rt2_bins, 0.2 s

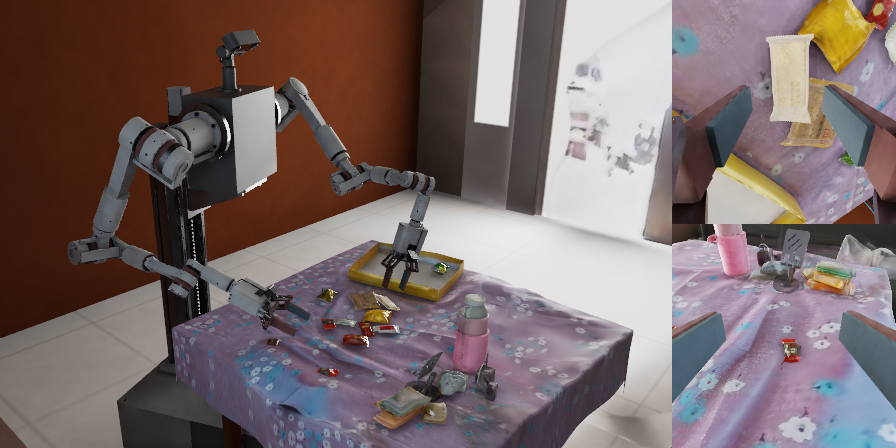R 399 -411 118, 94 -1 -35, 1 -100 3, 78. L 524 -17 69, -23 -21 -95, -66 -69 31, 54. Camera 949 -1676 884, -32 88 -34, 94 34 0

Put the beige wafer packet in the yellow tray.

0 128 128 128 128 128 128 1 127 125 108 132 142 128 95
